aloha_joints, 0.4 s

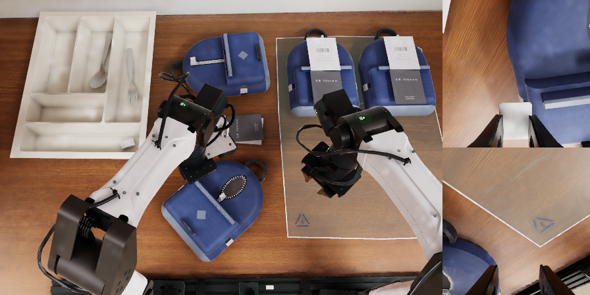R joints 20 95 73 -73 -10 63, 247 -126 128, -15 14 -98, -70 -72 0, 31. L joints -24 98 75 -71 -4 32, 272 146 115, -5 9 -99, -82 -57 -1, 19. Camera 59 55 896, 32 3 -95, 5 -100 -2
[-0.415, 1.709, 1.308, -1.232, -0.073, 0.558, 0.20, 0.350, 1.656, 1.271, -1.270, -0.175, 1.108, 0.33]

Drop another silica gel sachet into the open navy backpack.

[-0.576, 1.757, 1.417, -1.255, -0.042, 0.271, 0.06, 0.350, 1.656, 1.271, -1.270, -0.175, 1.108, 0.34]
